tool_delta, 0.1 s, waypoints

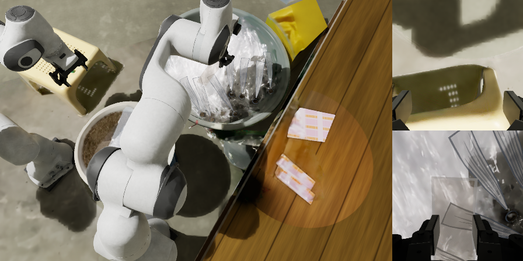R 75 765 533, 9 99 13, 84 0 -55, 31. L -484 830 507, -1 100 1, -60 0 -80, 85. Camera 1136, 0 95 32, 100 0 0

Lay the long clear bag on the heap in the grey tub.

R551494574504500502469
